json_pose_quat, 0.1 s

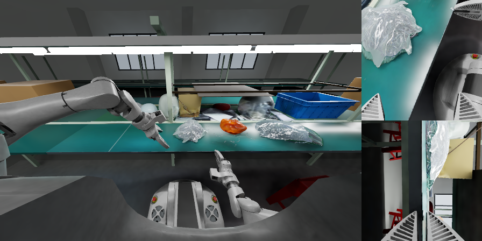R 288 -239 0, 100 1 -7, 7 0 100, 12. L 250 130 168, 40 -34 -85, -88 -41 -25, 119. Base. Camera -245 25 580, 87 0 -49, 0 -100 -1
{"right": {"position": [0.288, -0.239, 0.000], "rotation": [0.480, 0.516, 0.520, 0.482], "gripper": 0.012}, "left": {"position": [0.250, 0.130, 0.168], "rotation": [0.029, 0.793, -0.545, 0.272], "gripper": 0.119}, "base": [0.000, 0.000, 0.000]}

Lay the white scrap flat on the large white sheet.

{"right": {"gripper": 0.004}, "left": {"rotation": [0.029, 0.793, -0.544, 0.271]}}
